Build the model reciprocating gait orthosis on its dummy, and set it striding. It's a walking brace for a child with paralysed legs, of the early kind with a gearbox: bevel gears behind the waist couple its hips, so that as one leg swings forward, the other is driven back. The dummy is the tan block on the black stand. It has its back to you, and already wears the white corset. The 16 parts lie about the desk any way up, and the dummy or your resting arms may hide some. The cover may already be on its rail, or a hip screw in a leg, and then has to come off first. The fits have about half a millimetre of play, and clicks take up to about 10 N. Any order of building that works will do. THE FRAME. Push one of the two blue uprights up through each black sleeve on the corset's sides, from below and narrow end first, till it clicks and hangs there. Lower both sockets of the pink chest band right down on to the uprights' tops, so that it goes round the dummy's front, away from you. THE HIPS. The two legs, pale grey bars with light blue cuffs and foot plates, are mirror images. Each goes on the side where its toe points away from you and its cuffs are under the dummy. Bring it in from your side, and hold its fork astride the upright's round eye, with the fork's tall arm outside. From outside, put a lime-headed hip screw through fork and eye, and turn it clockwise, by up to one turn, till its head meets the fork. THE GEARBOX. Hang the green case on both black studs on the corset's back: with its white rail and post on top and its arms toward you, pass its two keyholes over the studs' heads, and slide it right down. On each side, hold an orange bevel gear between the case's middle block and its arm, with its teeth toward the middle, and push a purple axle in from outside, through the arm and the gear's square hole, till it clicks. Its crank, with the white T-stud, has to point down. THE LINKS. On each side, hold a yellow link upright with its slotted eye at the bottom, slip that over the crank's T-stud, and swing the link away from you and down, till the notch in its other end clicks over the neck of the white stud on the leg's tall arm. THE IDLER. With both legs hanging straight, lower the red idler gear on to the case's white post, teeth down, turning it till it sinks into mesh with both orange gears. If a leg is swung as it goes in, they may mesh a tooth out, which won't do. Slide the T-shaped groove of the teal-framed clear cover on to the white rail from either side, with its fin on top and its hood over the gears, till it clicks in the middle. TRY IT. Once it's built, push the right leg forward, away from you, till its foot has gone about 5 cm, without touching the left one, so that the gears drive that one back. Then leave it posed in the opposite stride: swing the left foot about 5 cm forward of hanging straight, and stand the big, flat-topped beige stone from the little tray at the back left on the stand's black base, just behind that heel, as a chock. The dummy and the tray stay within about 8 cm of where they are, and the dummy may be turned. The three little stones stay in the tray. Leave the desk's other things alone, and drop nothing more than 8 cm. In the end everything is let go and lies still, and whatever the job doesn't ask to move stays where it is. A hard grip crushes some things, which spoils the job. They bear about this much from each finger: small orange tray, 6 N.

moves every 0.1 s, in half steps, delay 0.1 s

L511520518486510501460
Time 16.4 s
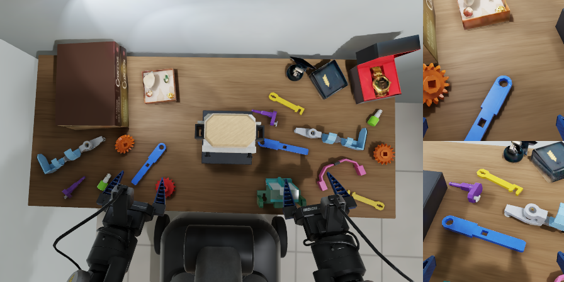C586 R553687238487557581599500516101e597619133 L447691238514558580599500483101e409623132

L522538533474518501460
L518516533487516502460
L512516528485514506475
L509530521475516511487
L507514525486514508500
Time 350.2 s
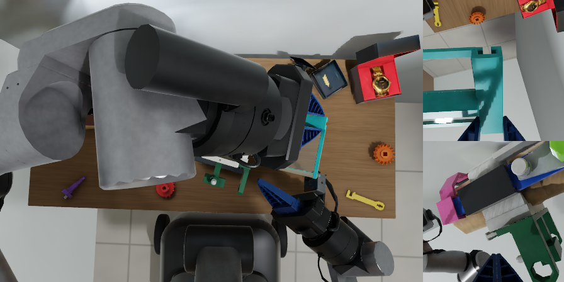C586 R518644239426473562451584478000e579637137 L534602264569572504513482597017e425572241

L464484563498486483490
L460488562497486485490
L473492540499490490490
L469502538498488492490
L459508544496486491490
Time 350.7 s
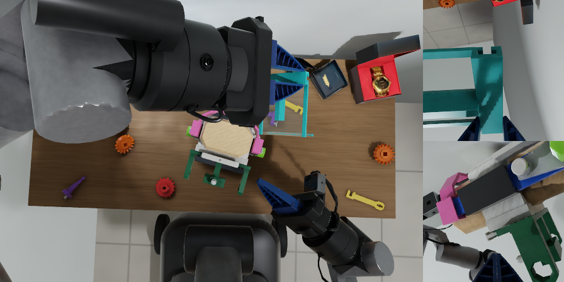C586 R518644239426473562451584478000e579637137 L526600277577563511501482598017e417578239

L447512553496484491490
L465506533497490494490
L464514530496490495490
L454520536496488495490
L443528544493484496490
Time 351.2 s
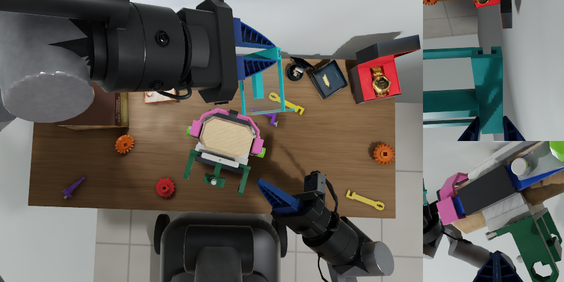C586 R518644239426473562451584478000e579637137 L515603288578559518488486598017e410582236

L464516528495490497490
L464522523495490497490
L453530526494488499490
L442540529493486501490
L464526519496490500490
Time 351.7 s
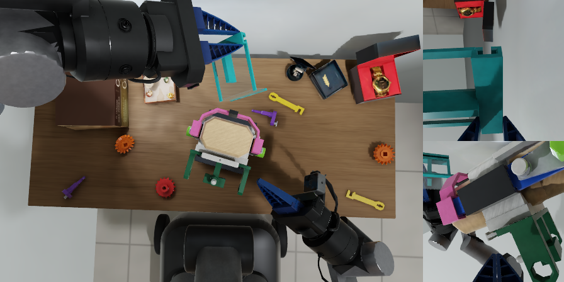C586 R518644239426473562451584478000e579637137 L504610295577559523477492597017e405585233

L463530516494490499490
L453540517491488500490
L443550519490486501490
L464530512495492502490
L464534507495492502490e490518490
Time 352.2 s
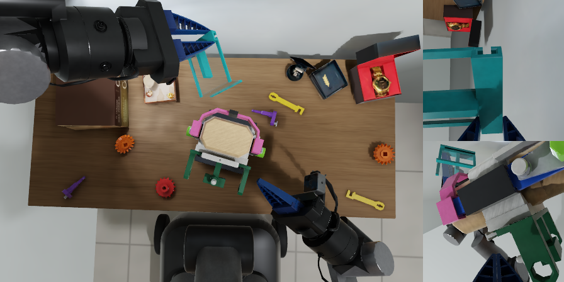C586 R518644239426473562451584478000e579637137 L493620300575561527468498595017e400589229

L457544508490490501490e486522485
L446558506486488504490
L466534504492492502490
L468538500494494503490
L460548498491492504490
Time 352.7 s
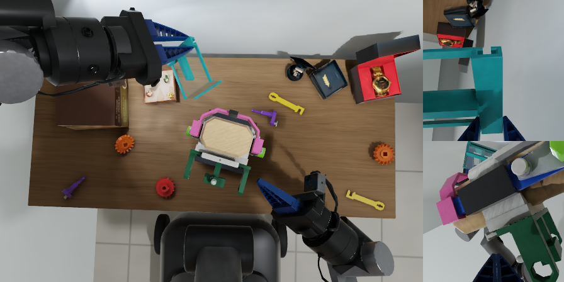C586 R518644239426473562451584478000e579637137 L485629301572564527461504592017e397592226

L449558496488488505490
L466538499492492502490
L469540494492494502490
L464550491489492503490
L454562488485490506490
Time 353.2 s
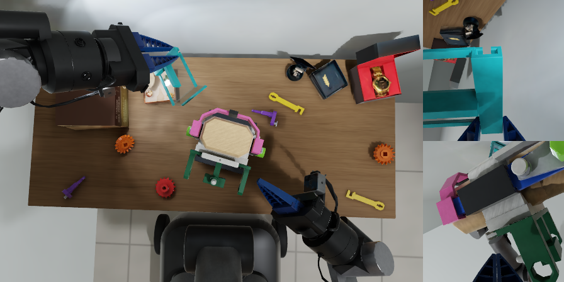C586 R518644239426473562451584478000e579637137 L475641300568569527454511588017e395594223

L470538492491494504490
L472538489491494504490
L466552483488494505490
L459564479487492506490
L471540486491494504490
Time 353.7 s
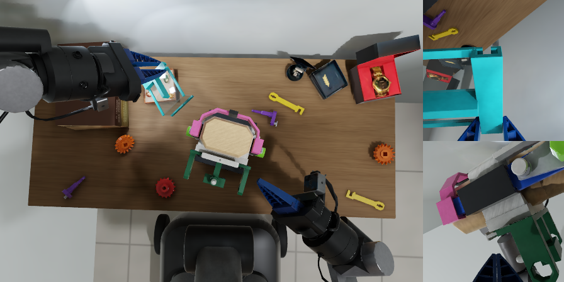C586 R518644239426473562451584478000e579637137 L467654297563574524448517584017e393596220

L475540483491494504490
L472550477488494505490
L464564470484494507490
L476540482490496506490
L479540476490496506490e496516491
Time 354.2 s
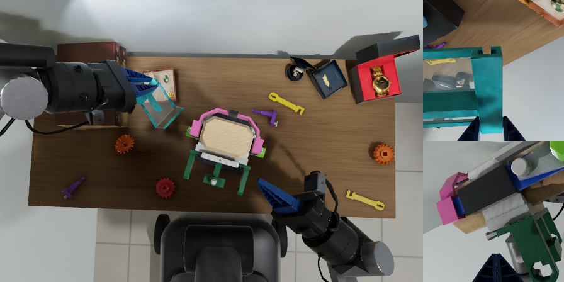C586 R518644239426473562451584478000e579637137 L460666292559579519443523579017e391599218

L476550470488494505490e495520488
L475562463485494506490
L486540476491498504490
L490540473488498505490
L485552466485498506490
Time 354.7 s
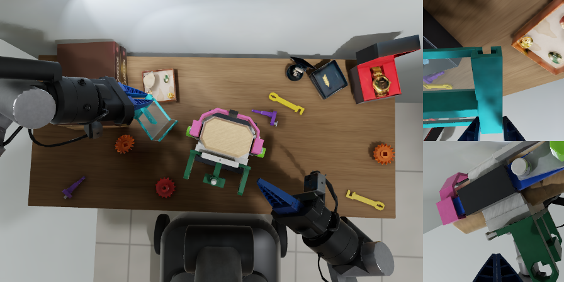C586 R518644239426473562451584478000e579637137 L455677286554583514439528574017e391602216

L483562458484498507490
L488542472490498506490
L495540472490498506490
L497552464486500508490
L499558458485500510490
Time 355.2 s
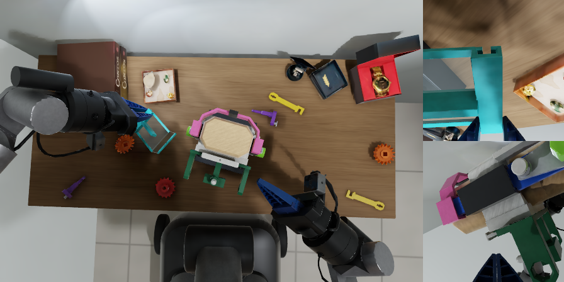C586 R518644239426473562451584478000e579637137 L453690277549587505436532570017e392605217

L500540472490500506490
L508530482494504506490
L514530483494504506490
L517528482494504506490
L512522486495502504490
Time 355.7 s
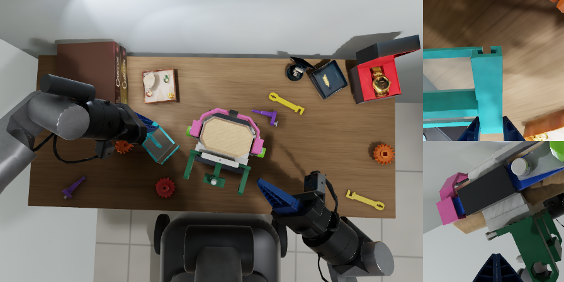C586 R518644239426473562451584478000e579637137 L455700272543590498435532568017e395608219

L509516489496502502490
L507514492498502503490
L506512494498502503490
L506508494
L504508493497502501490
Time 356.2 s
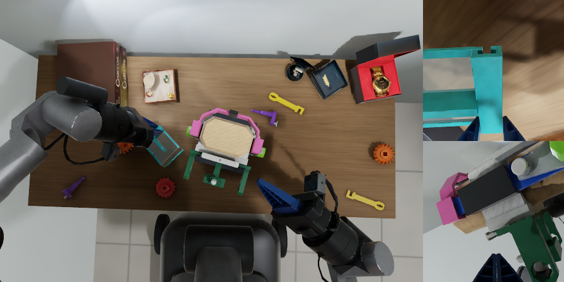C586 R518644239426473562451584478000e579637137 L457703270541591496435532569017e397610220

L504510493
L506510494498502503490
L503506495
hold
Le502510497
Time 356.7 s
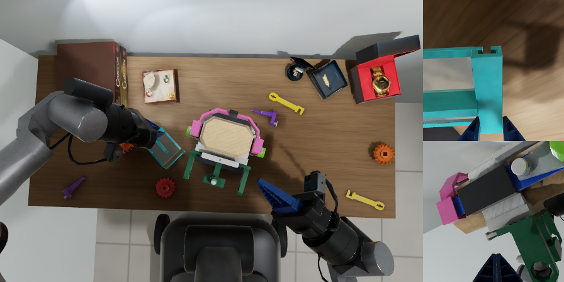C586 R518644239426473562451584478000e579637137 L457705269539592495435532569017e398611221

Le502510497
hold
hold
hold
hold
R505502503509494492529 L500512500
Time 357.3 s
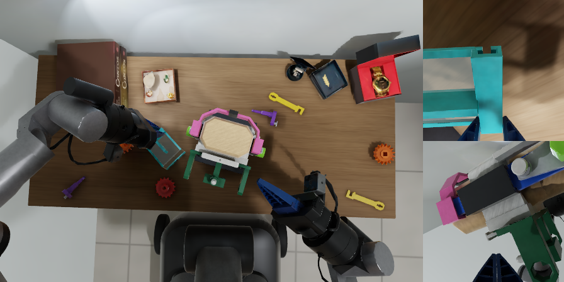C586 R518644239426473562451584478000e580637138 L458705269540592495435532569017e398612220

R509504505517488482529 L500524500
R508504509514490483520 L500522500
R505506507517488482500 L500520500
R505512507520484477500 L499522502
R507516508522482473500 L498522499
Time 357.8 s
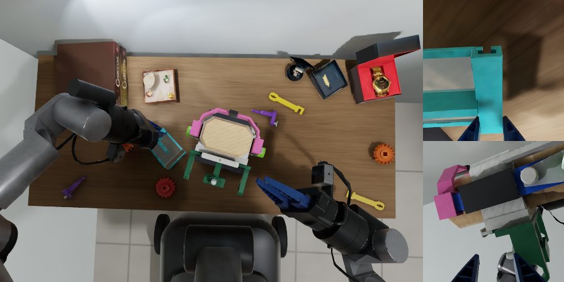C586 R519646240416478549468594486029e586638145 L458710269540592494435532569017e400615221

R503516506523482472500 L498518499
R503520506522482473500 L500510500498500499514
R502522505520480472500 L499504502498500499506
R502528505520480472500 L495494502
R500528504519480474500 L493484501
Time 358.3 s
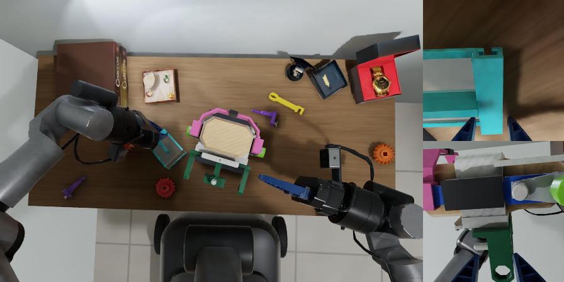C586 R520652240405493530493600502029e595638157 L458712269540591493435533569023e401616221

R498516503511488485500 L494488503
R499510502508492491500 L491484504
R500516500507490488500 L489476503
R499518502508490486500 L486472504
R498516503508490486500 L486472504
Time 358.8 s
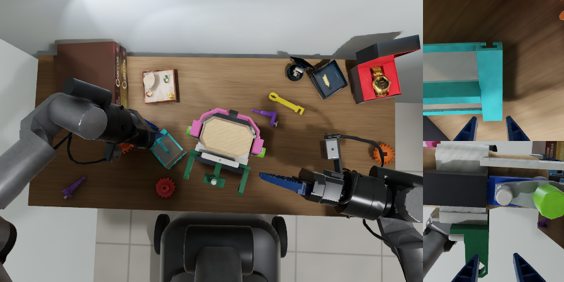C586 R520656241402503520505599510029e599637165 L456707269540591493435533569023e399614220

R499512502505492491500 L489480503
R499518502509488489500 L494490503
R499528502513484482500 L497496501
R499524506513486482500
R501524507510486483500
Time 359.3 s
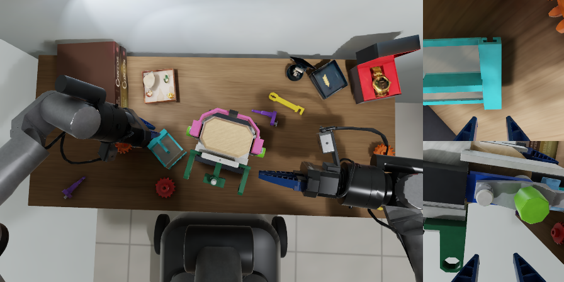C586 R520661241402515511516597519029e601636173 L454704269540591494435533569023e397612220

R502528505510484483500
R501528507512484484500
R501528507512484484500
R502528508510484483500
R501528510510484483500
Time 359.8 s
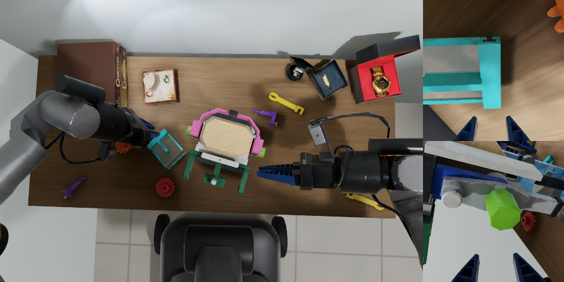C586 R521669243404529499528591530029e602634182 L454704269540591494435533569023e397612220

R501518507508490491500
R501516507508490491500
R502526508508486486500
R502526513509486484500
R501520510507490488500
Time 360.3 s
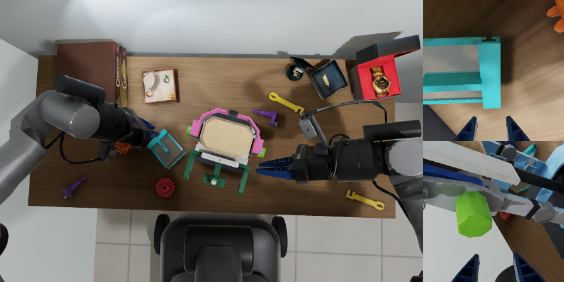C586 R521675245409541491534585540029e602633190 L454704269540591494435533569023e397612220

R502518508509488489500
R505524512510486487500
R504526514511486485500
R500520512507490488500
R500518512506488490500
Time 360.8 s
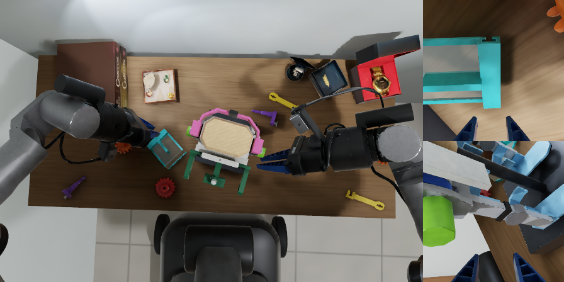C586 R523680247416552485539577550029e600632197 L454704269540591494435533569023e397612220

R504522514510486487500
R502524517510486487500
R501520514509488489500
R501520514509490489500
R503522515510488487500
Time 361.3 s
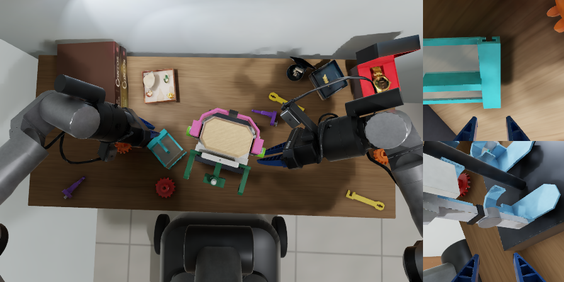C586 R524686251424562481541568560029e598630204 L454704269540591494435533569023e397612220

R502522517508486486500
R502518517509488489500
R502516517509488489500
R505520519510488487500
R503520523510486487500
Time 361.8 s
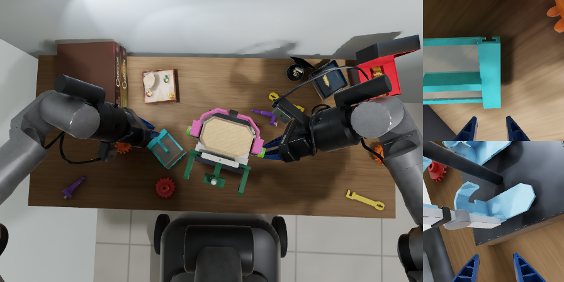C586 R526692255434572479541558570029e594629211 L454704269540591494435533569023e397612220

R504518518509488489500
R501516519509488489500
R504516521510488487500
R502516524512488486500
R503514523511490488500
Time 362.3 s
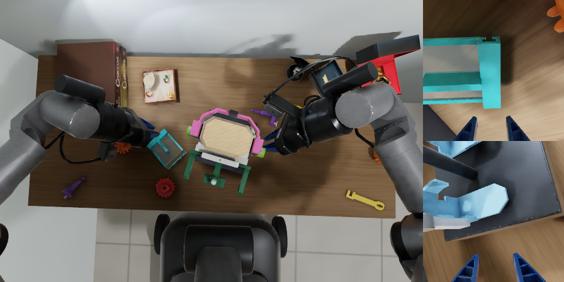C586 R528696260445581479540547579029e590627217 L454704269540591494435533569023e397612220

R502514522509490489500
R505514524510488487500
R504514525512488486500
R503512523511490488500
R501510523511490488500
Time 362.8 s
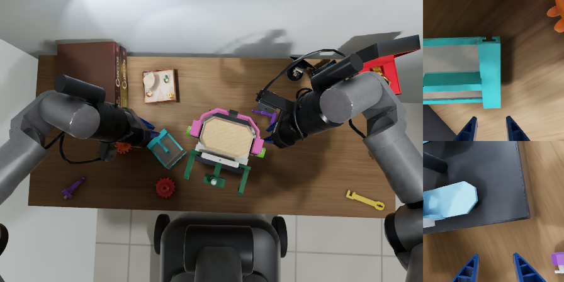C586 R530700266457588483537535586029e587625221 L454704269540591494435533569023e397612220

R503510527511488488500
R501508526511488488500
R502508524511492488500
R499504513506494494500
R499502513506494494500
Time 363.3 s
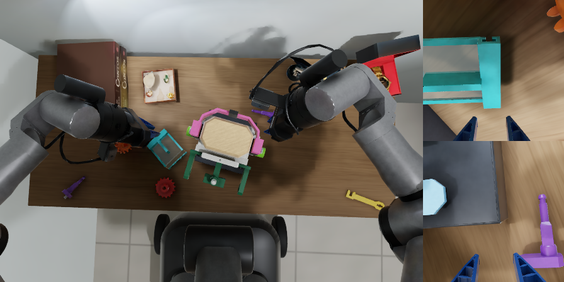C586 R531702272467593488533524591029e584624224 L454704269540591494435533569023e397612220

R502504517509494492500
R499504518509494492500
R498502515508494493500
R498502515508494493500
R499502513507496492500
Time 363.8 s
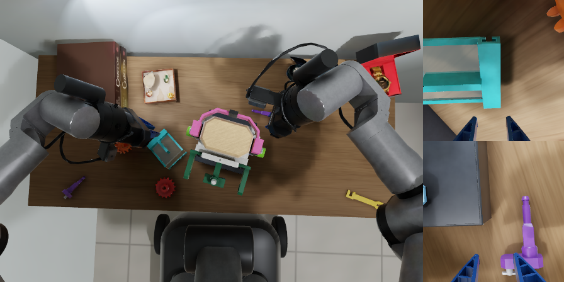C586 R533703276474596493530515594029e583623226 L454704269540591494435533569023e397612220

R497502510505496496500
R497500510506496497500
R499500511507496495500
R497500510505496496500
R499500511505496496500
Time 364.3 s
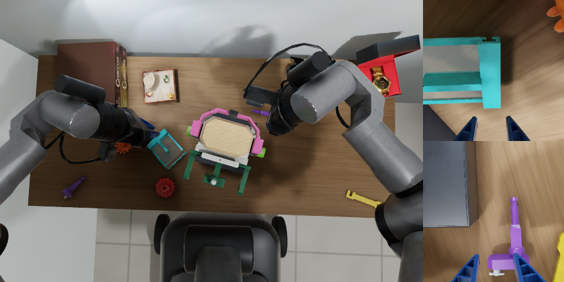C586 R533703278478598497529510595029e582623226 L454704269540591494435533569023e397612220

R499500511506496494500
R499500511506496494500
R496500511506496497500
R497500510506496497500
R498500508505496496500
